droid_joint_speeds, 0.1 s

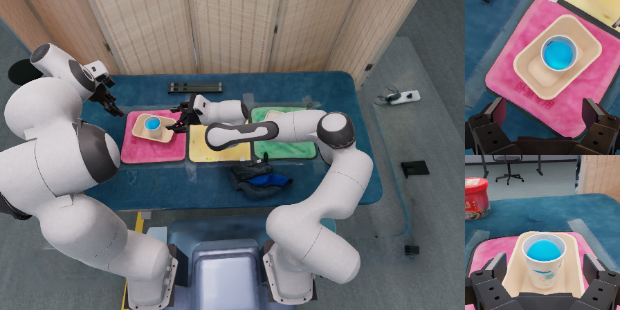R joints -37 84 68 -119 -39 183 -100, 549 192 136, 17 92 -36, 98 -18 0, 76. L joints -18 3 37 -124 -25 128 48, 543 376 234, 16 -26 -95, -85 -52 0, 75. Camera -119 -32 1081, 46 -3 -89, -4 -100 1

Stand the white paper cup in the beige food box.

done
